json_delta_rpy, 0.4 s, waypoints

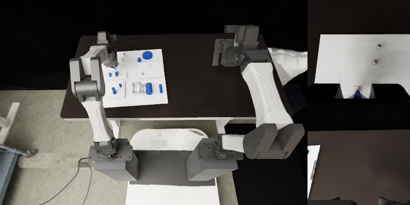R 335 -250 237, 77 1 -64, 0 -100 -1, 72. L 472 276 46, 56 3 -83, 6 -100 0, 11. Camera -192 38 848, 47 1 -88, 0 -100 -2

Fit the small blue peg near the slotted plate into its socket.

{"right": {"position": {"x": -0.1, "y": 0.1, "z": -0.3}, "rotation": {"roll": 0.0, "pitch": 0.1, "yaw": 0.1}}, "left": {"position": {"x": 1.7, "y": -1.1, "z": 5.1}, "rotation": {"roll": 0.0, "pitch": -0.8, "yaw": 0.0}, "grip": 0.00}}
